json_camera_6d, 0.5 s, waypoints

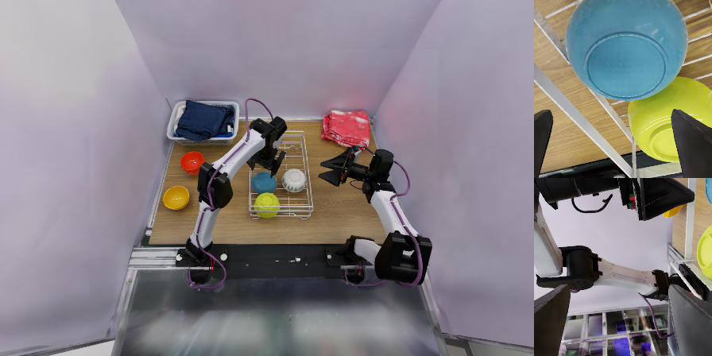R 209 -34 816, -89 -34 31, 9 54 84, 70. L -17 -32 939, 2 38 93, 91 37 -17, 84. Camera 952, 1 -49 -87
{"right": {"position": [0.209, -0.034, 0.816], "rotation": [0.451, -0.772, 0.448, 0.091, 0.539, 0.837], "gripper": 0.070}, "left": {"position": [-0.017, -0.032, 0.939], "rotation": [0.410, -0.849, 0.334, 0.912, 0.372, -0.174], "gripper": 0.084}}

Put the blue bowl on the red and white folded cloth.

{"right": {"position": [0.209, -0.034, 0.815], "rotation": [0.438, -0.776, 0.454, 0.092, 0.541, 0.836], "gripper": 0.070}, "left": {"position": [-0.008, -0.018, 0.958], "rotation": [0.410, -0.825, 0.389, 0.912, 0.364, -0.190], "gripper": 0.084}}
